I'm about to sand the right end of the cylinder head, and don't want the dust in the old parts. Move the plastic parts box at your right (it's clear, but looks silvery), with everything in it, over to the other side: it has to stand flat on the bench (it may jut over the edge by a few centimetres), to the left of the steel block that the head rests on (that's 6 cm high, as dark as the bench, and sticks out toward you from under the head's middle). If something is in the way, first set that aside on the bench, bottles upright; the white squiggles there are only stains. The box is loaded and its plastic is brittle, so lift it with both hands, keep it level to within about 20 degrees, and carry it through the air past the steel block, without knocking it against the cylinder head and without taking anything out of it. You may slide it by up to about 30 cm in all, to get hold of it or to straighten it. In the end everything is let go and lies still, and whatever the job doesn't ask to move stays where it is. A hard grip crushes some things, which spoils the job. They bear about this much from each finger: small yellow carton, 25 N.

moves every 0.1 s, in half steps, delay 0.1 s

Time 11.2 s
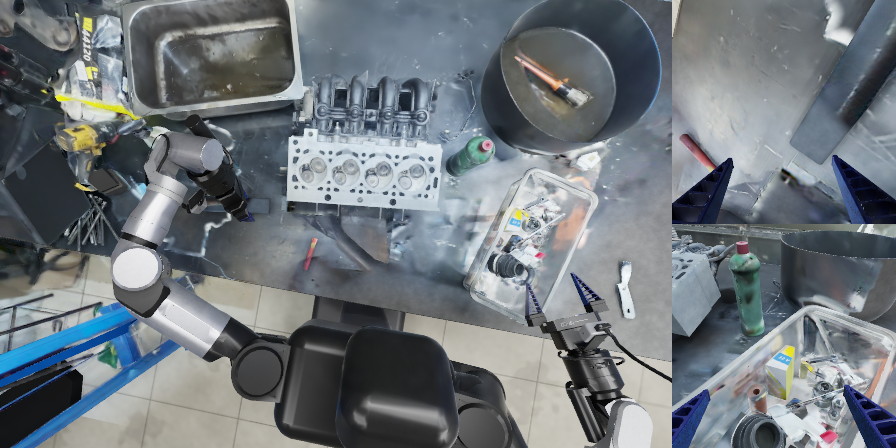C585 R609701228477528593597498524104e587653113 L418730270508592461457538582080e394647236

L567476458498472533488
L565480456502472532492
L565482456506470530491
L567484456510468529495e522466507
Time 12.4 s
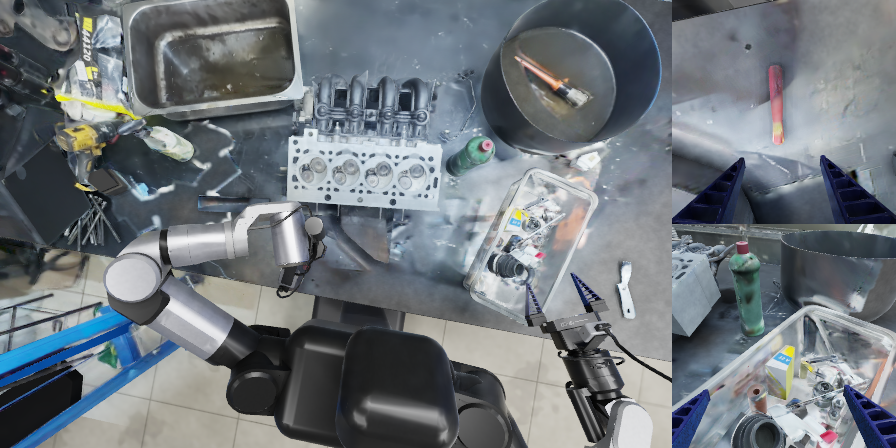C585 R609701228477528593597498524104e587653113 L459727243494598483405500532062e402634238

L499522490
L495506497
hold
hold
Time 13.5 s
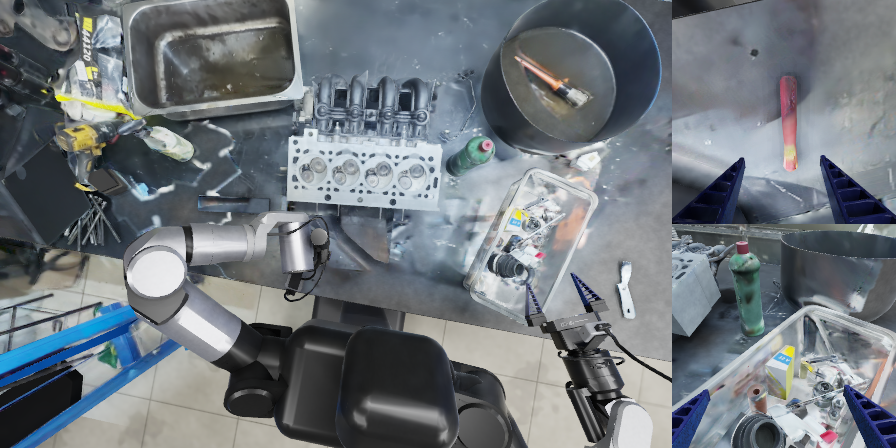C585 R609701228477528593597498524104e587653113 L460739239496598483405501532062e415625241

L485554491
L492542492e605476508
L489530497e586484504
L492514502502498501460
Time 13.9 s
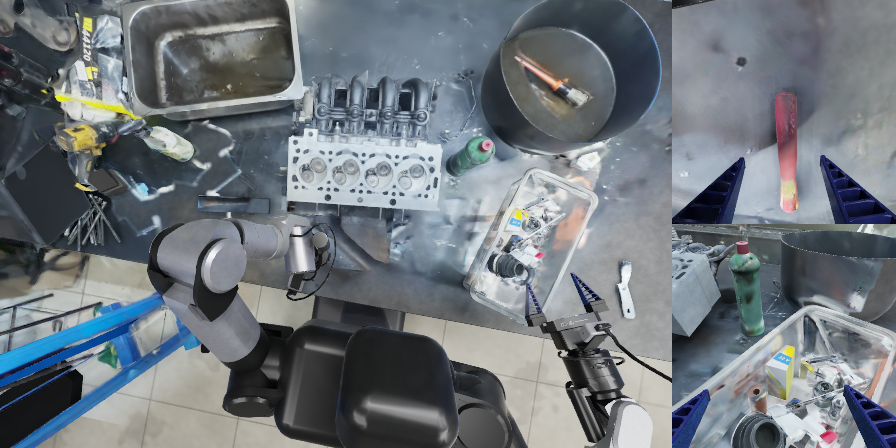C585 R609701228477528593597498524104e587653113 L459750237495598483405500532062e435618244

L496504501502498499460
L500500500500500500460
L500500500500500500470
L502500501500500500483
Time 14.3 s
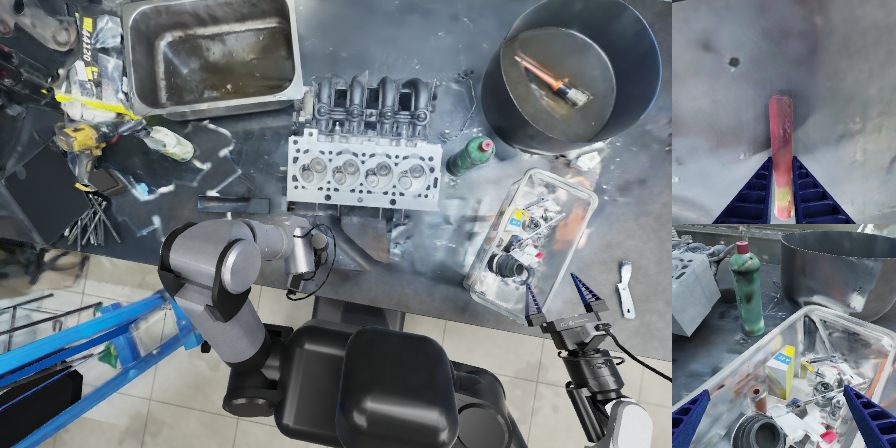C585 R609701228477528593597498524104e587653113 L458751237495598484405500531017e440618244

L500500500500500500484
L500500500500500500484
L500500500500500500484
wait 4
L490488494
L483474490
L466462482
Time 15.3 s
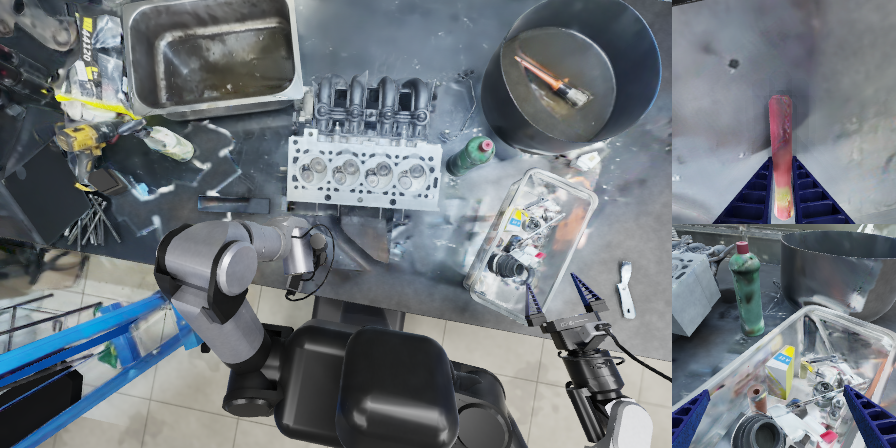C585 R609701228477528593597498524104e587653113 L457749237495599484405500531017e437616242

L454458475e460458450
L445466494500508500490e449470455
L441472518500514500490
L438484549500518500490
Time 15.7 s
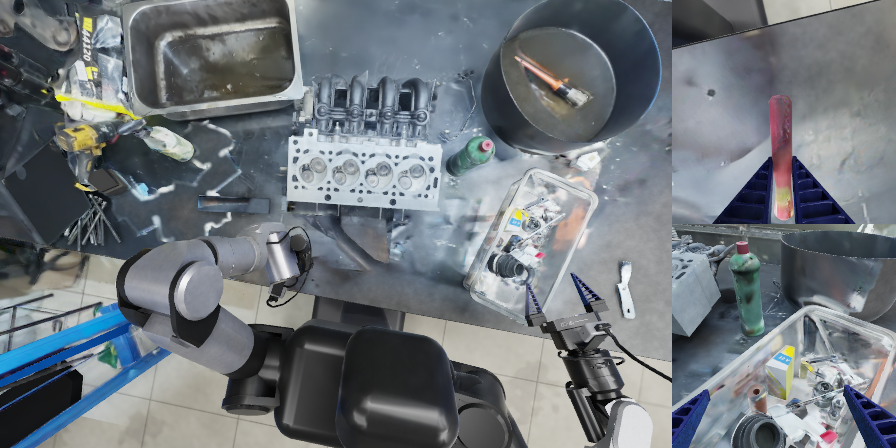C585 R609701228477528593597498524104e587653113 L447742235494598483407500536017e426611234

L438492572502524499490
L437496585502526499490
L437496585500526500490
L439496590502526499490
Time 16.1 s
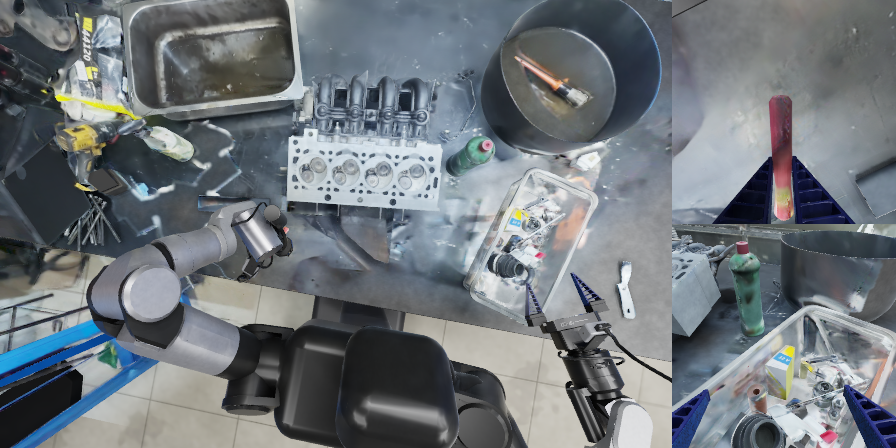C585 R609701228477528593597498524104e587653113 L434740249491598485416500554017e411616231

L441496592502526499490
L444492593502526499490
L446490595502526499490
L451492598502526501490
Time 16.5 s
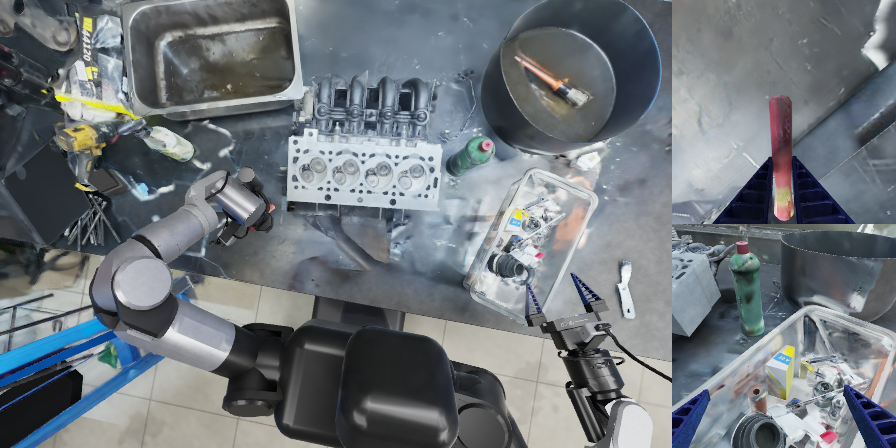C585 R609701228477528593597498524104e587653113 L421739267488599488430501572017e406622233

L454496601502526501490
L457504598500526500490
L456510594500524500490
L466520577502520501490
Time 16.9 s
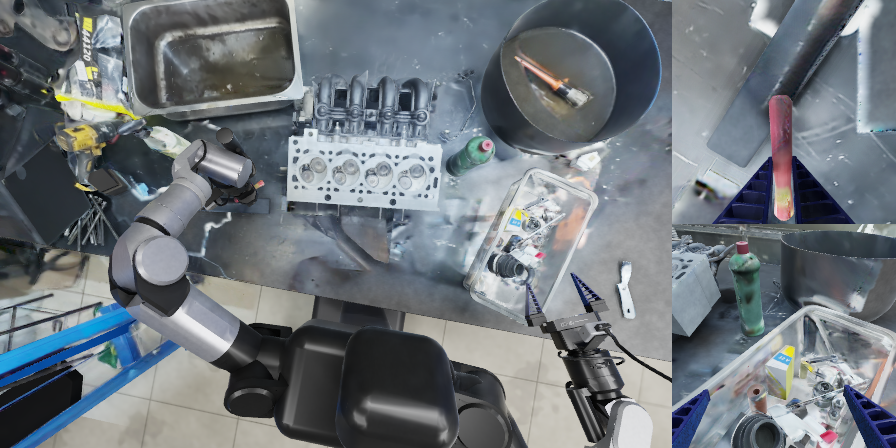C585 R609701228477528593597498524104e587653113 L412739287486598490447501585017e408630240

L474526560502514501490
L488540532500508500490
L495550512
L501542502
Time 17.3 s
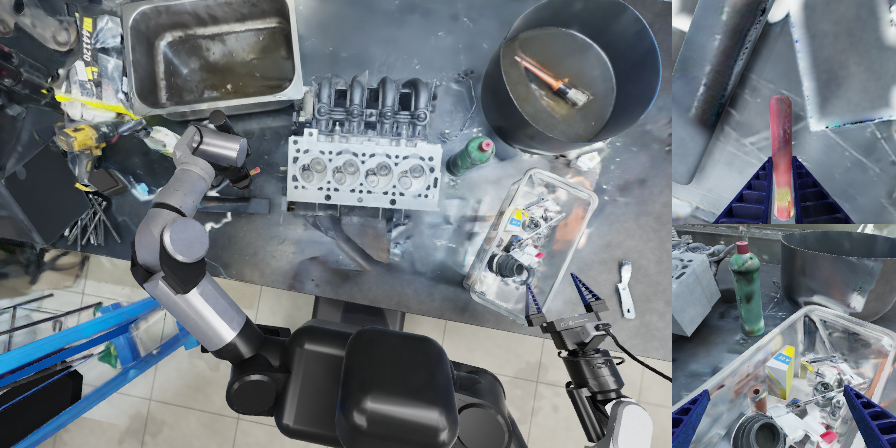C585 R609701228477528593597498524104e587653113 L407745297484598492455500589017e412638247

L501530502
L501514504
L502504501
L503500503
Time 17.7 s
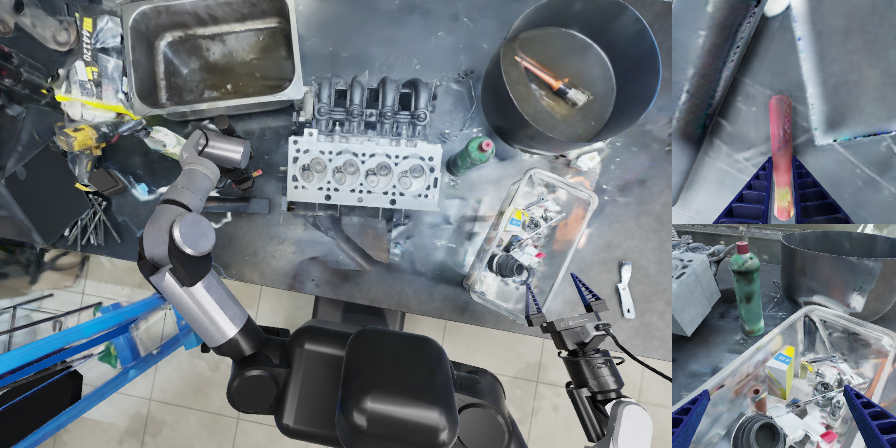C585 R609701228477528593597498524104e587653113 L407751297484598492455500589017e412642249

L502500501
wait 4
L502500501500500500540
L502500501500500500540
L502500499500500500536
L500498500500500500517
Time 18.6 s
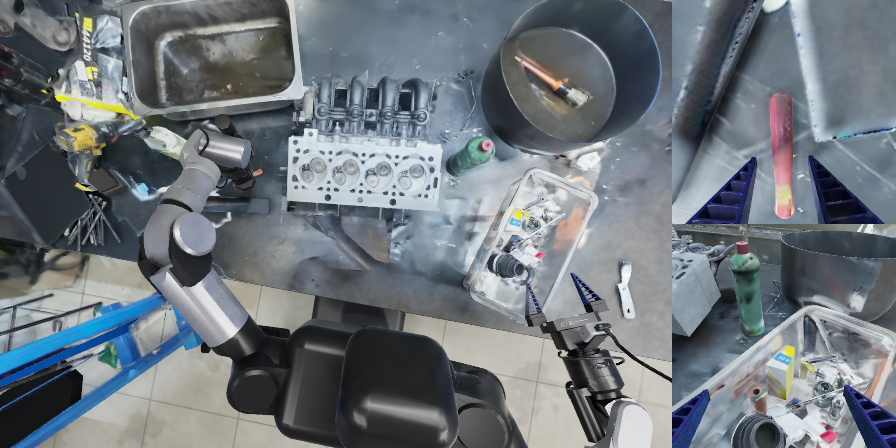C585 R609701228477528593597498524104e587653113 L407751297484598492455500589050e413642249

L500498500500500500505
hold
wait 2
R505496519506506490500 L500484500
R510492539513512480500 L502468501
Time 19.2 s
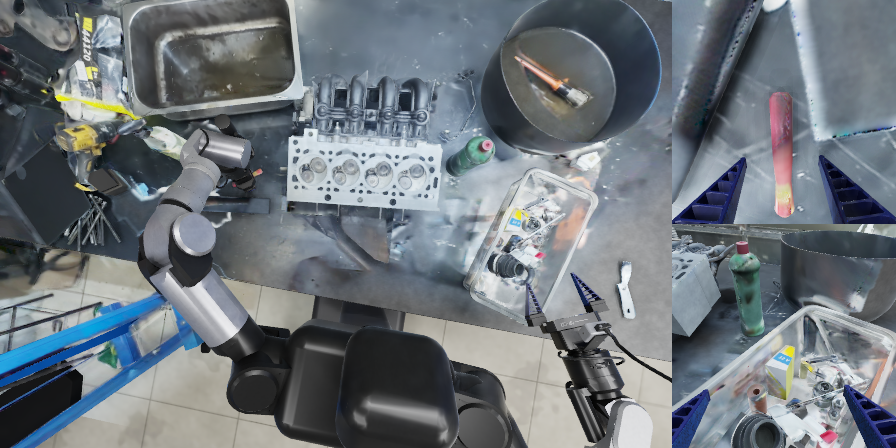C585 R610701229478528594597496523104e587654113 L408750297485598492455500589060e413641248

R506490546517514477500 L505450505
R506490546515516479500 L509438504
R507488552516518475500 L513440495502504501500
R509486560519520470500 L518448481504510501500
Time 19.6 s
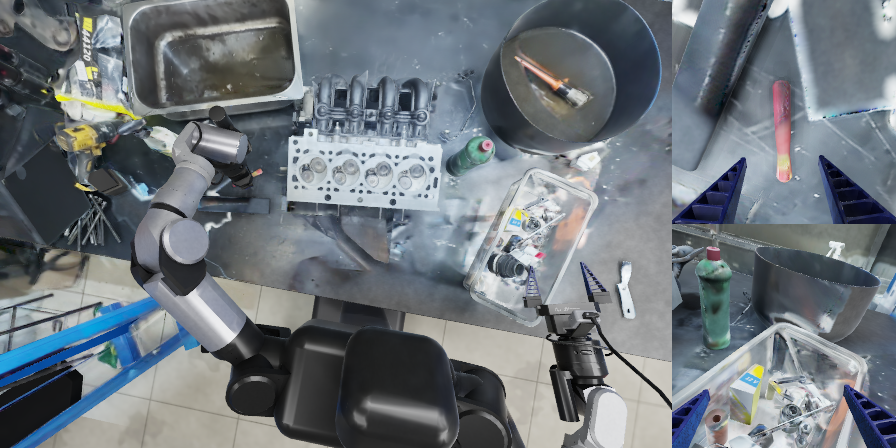C585 R613700238494520598597477510104e587662113 L409739298484598493456499590060e411635245

R510486570519524468500 L526456456506518500500
R511486576518528466500 L532460442511522501500
R508486577516528465493 L541464429510526499500
R510490578514530465493 L545466426510530499500
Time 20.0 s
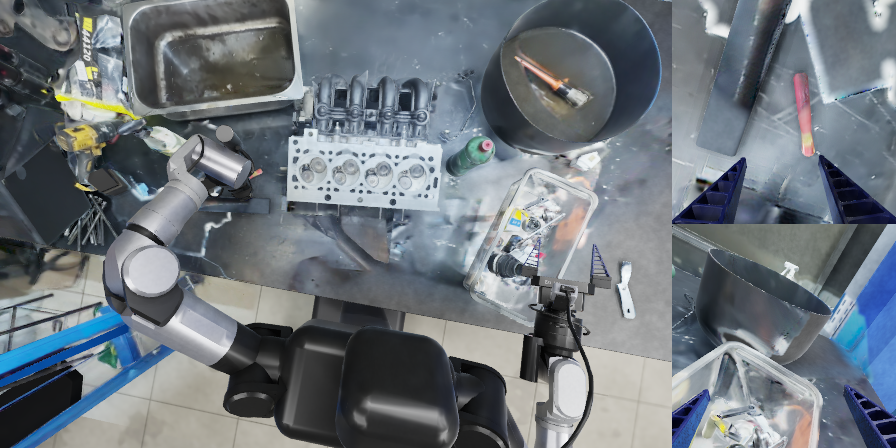C585 R618697252518506598587452487102e591677119 L414730289482598501467493594060e405626235

R512498571502530468491 L545468426510532497500
R515506566490530471494 L547470426507532496500
R514512552472524472489 L550474431504532493500
R511520541457520478492 L554474436505532488500
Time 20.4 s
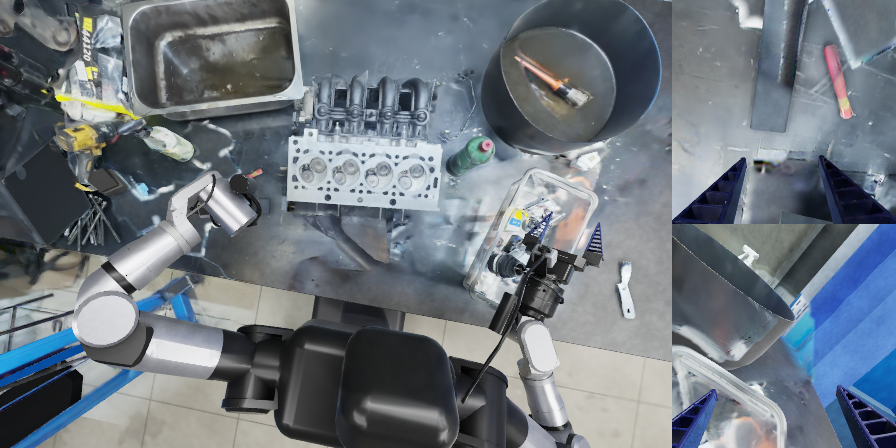C585 R622698265542503591567432471091e604688138 L423723274486598511488487598060e394624220

R504516524449510480489 L551478443504534484500
R499514513445502486493 L555480449501536481500
R496510501443500488491 L555484457501534479500
R493502496443496488494 L557484464502536477500
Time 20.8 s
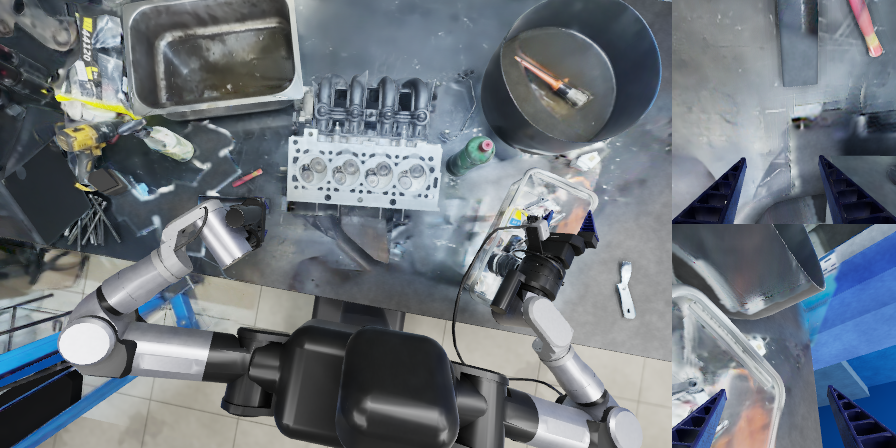C585 R624704268550533580556417499077e618675158 L433719262501599514511486598060e381639211

R489500488444492490492 L555488467502536475500
R487498483444490492495 L553490472500534475500
R484498477444488492494 L551492474498536478500e496522491
R483496473447488493500 L552494476500536477500e499510496
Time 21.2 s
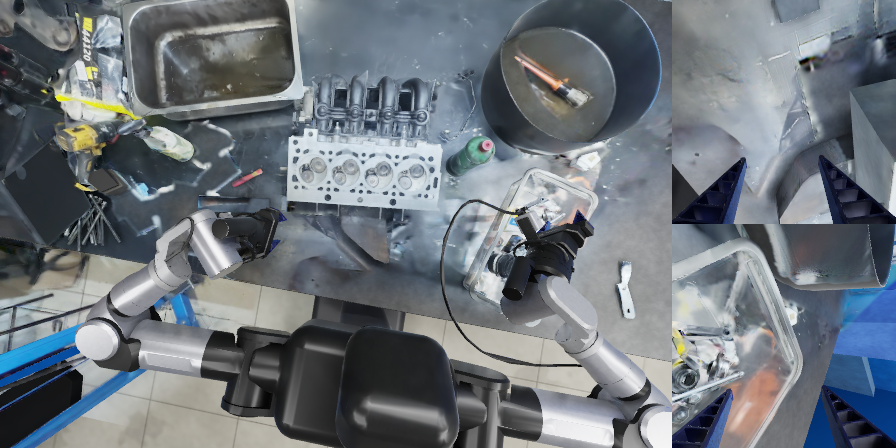C585 R621707264548562562550423539068e621658172 L445716255522597511535481592060e377653208

R479496466448488497495 L550496477499536480500
R475496461448486499500 L552496478499536482500
R471496454449486501500e493490545 L552494478502536483500
R470496448452486504500e492484541 L552492476500538485500
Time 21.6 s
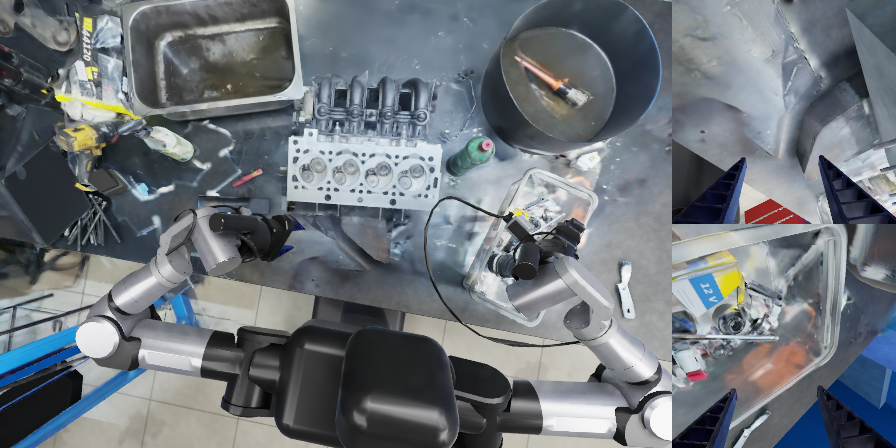C585 R615707255544582536543446572063e620654182 L456715250538592503556474579060e377653209

R474492439453488508500 L551492474501540489500
R469496429454492512500 L550492477504538491500e516486539
R478494423458496515500 L551488472505538495500e512560555
R480494416460500521500 L555482467507540496500
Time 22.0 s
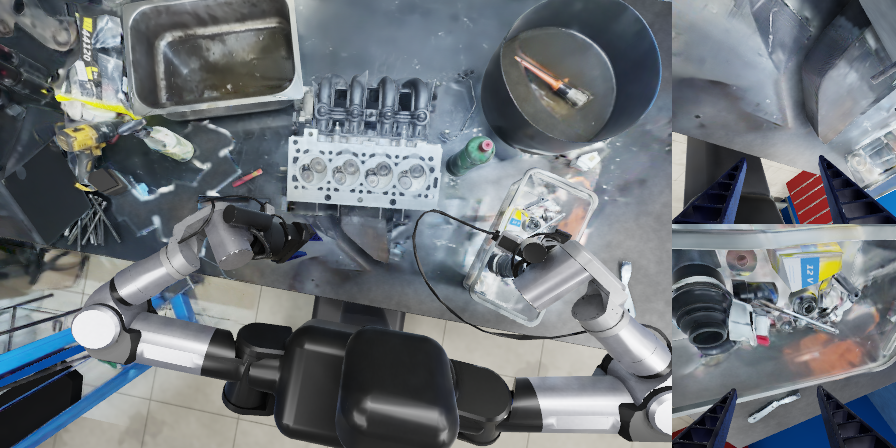C585 R609707240535593507539479590063e619648187 L467713244545589492574468559060e381648216

R481496412463504524500 L557478464510540497500
R481498412467506525500 L554480463508540500500
R483500409468506527500 L553480464506538500500
R485504409468506529500 L549480467506536500500
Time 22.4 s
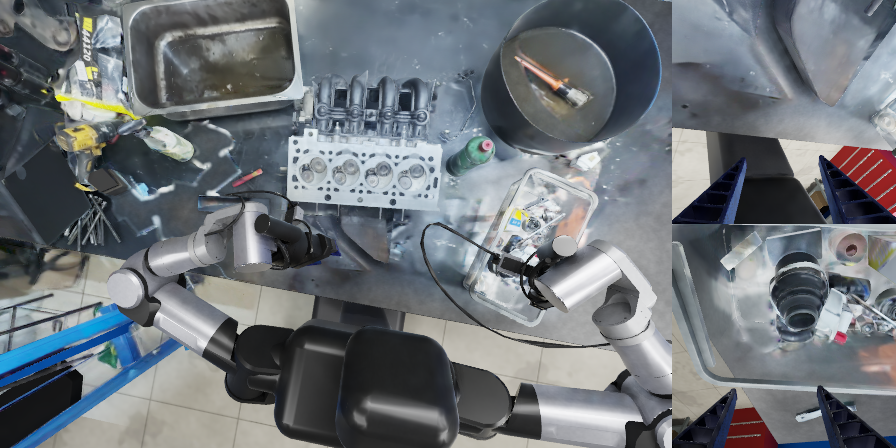C585 R604706221517597480541511591063e618640181 L479709236542589483587465534060e388661231

R488510421473506524500 L540484473506530500500
R488516431478504520500 L534486479505524503500
R491520449485502514500 L530488480505522503500
R496522462492502508500 L530488480504522501500
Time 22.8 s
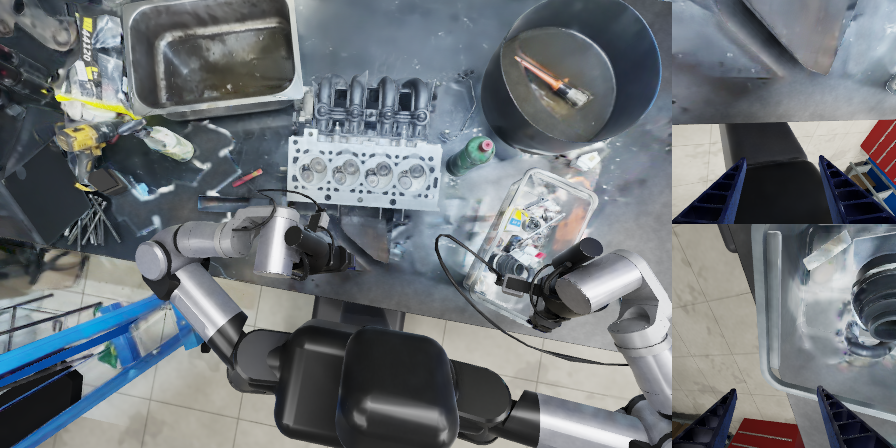C585 R601709206500593463539534586063e617636173 L487706230537590478593465513060e400664243

R497514480 L516492490502512501500
R500504492 L506498498
hold
hold
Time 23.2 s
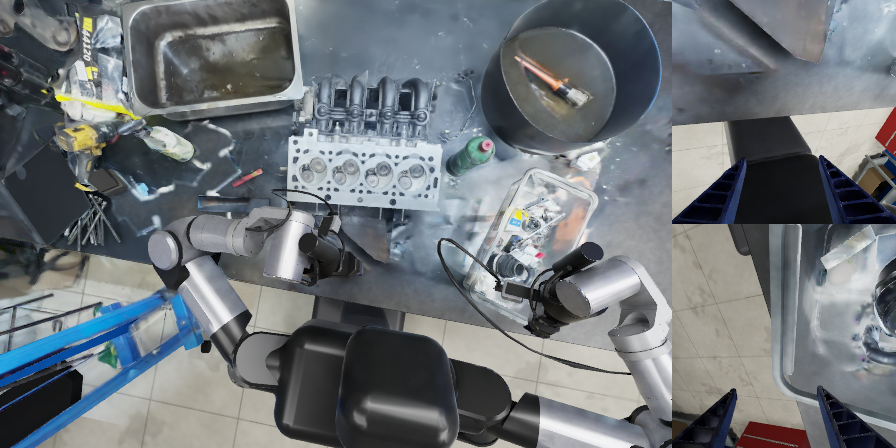C585 R600711202497592461538537585063e616634171 L490705228535591477594466505060e405664247

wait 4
R505516495
R508534490500502500500
R508544481
R505548478
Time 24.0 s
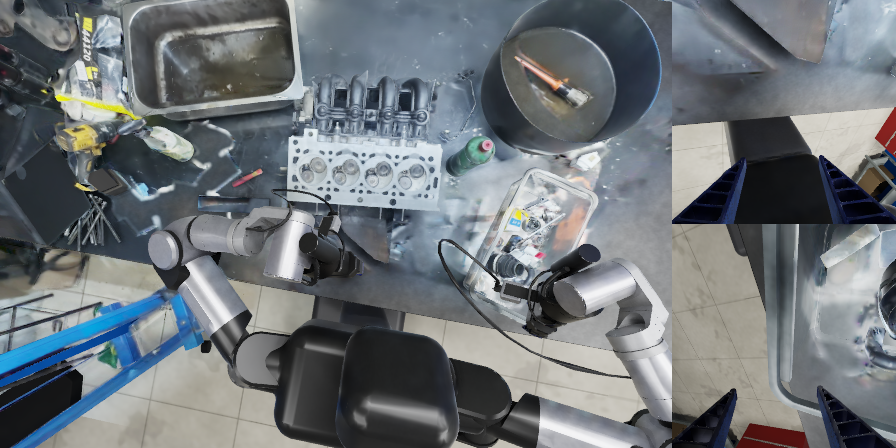C585 R601716201496592461539537584063e616633170 L490705228535591477594466505060e405664247

R502550475
R499552473
R498542478
R498530484
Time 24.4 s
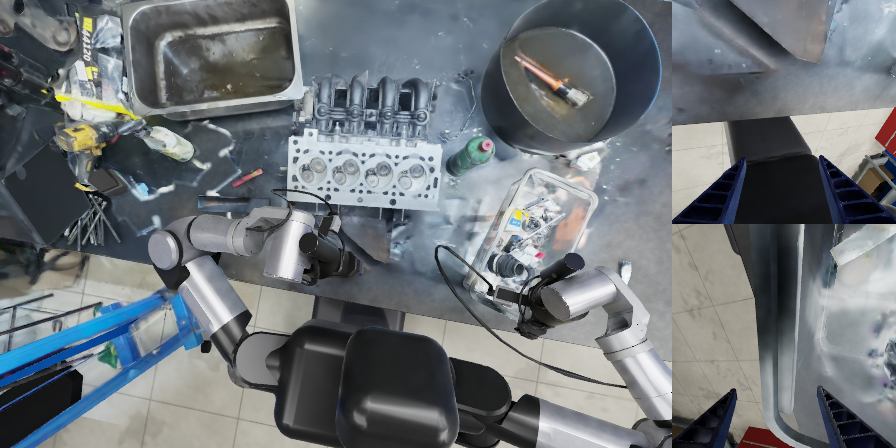C585 R601726197496592461539537584063e616633169 L490705228535591477594466505060e405664247

R500516494498500499460
R499504498498500499460
R500500500500500500460
R501500502502500499470
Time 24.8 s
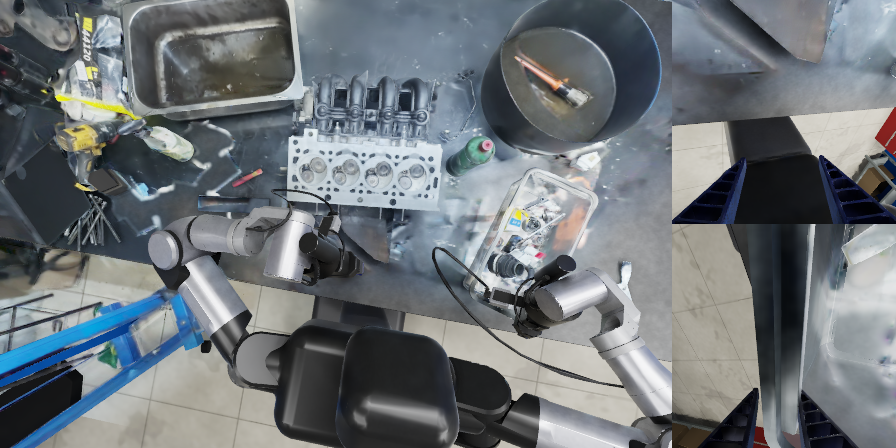C585 R601729195497592460539538584024e617634170 L490705228535591477594466505060e405664247

R499498498500500500482
R499498496498500501484
R499500496498500501484
R499500498498500501484
R499498498
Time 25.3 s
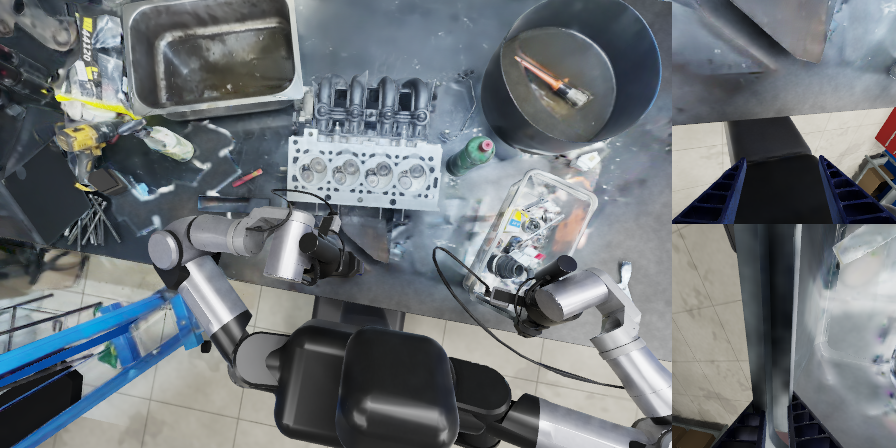C585 R601729196497592461539537584016e616634170 L490705228535591477594466505060e405664247

hold
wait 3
R491502496500504500490
R482502494500508500490
R467502494500512500490
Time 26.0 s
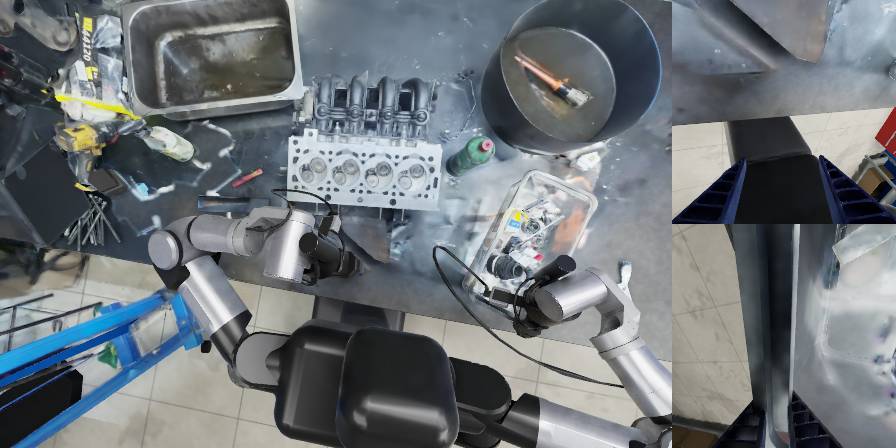C585 R600729195496592460541538583016e617634170 L490705228535591477594466505060e405664247

R459502494500516500490
R446502498500520500490
R438502500501524498490
R432502501501522498490
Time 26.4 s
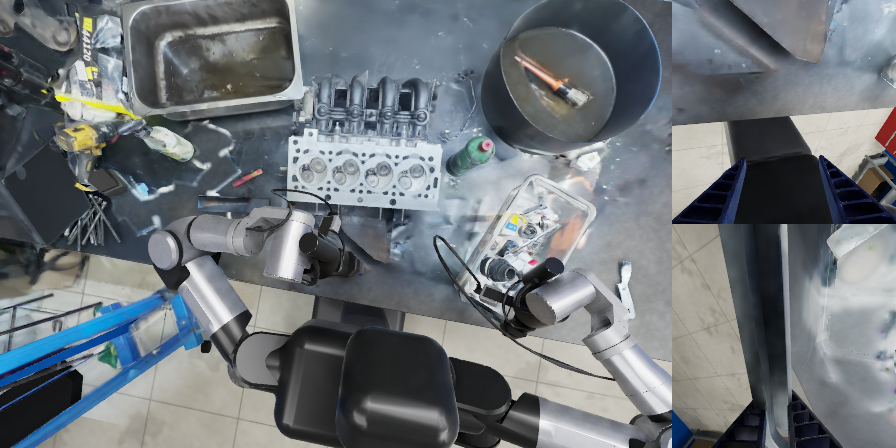C585 R591729193492591460553538576016e617635171 L490705228535591477594466505060e405664247

R431502504500522500490
R429504506500520500490
R500500500500500500490
R500500500500500500490
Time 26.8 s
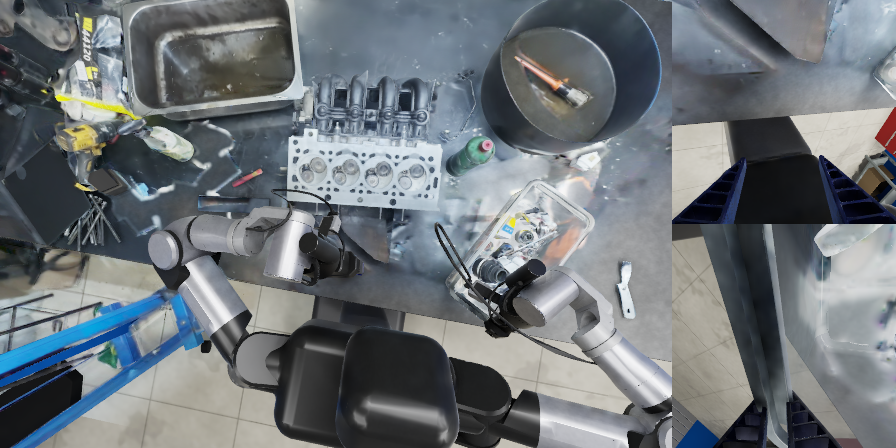C585 R585728192491591460564536568015e618638173 L490705228535591477594466505060e405664247

R509500504
R509500504
R505502505
R503502505
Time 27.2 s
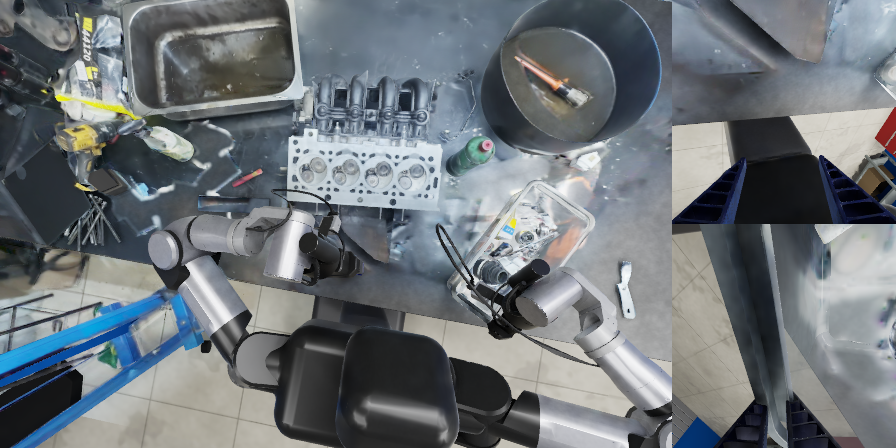C585 R586727192491591459564537567015e618637172 L490705228535591477594466505060e405664247

R503502505
R500500506504504501490
R497498505505504503490
R497498505505504503490
R495498505505504503490
